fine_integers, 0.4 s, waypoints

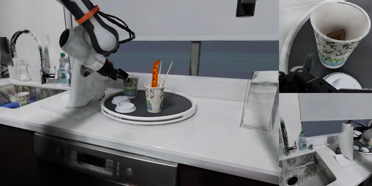R 702 -60 124, 79 -19 -58, -22 -97 2, 83. Camera -49 -541 310, 86 44 -27, 46 -89 0
70241,-6037,12390,26756,-2885,13748,8341

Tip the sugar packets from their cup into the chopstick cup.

71211,-5569,11919,26802,-2901,14089,8338
